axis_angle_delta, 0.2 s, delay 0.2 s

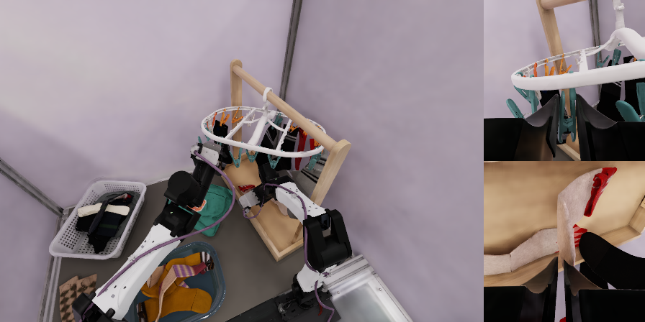R 407 -336 119, 46 11 -88, 86 20 48, 4. L 410 -155 468, 70 -64 32, -61 -77 -20, 17. Camera -59 -41 916, 63 -26 -73, -38 -92 0

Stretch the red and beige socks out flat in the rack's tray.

right position: 2.8 0.1 5.0; rotation: 0.20 -0.98 -0.08 16.7; gripper: 0.0
left position: 0.0 0.0 0.0; gripper: 1.2
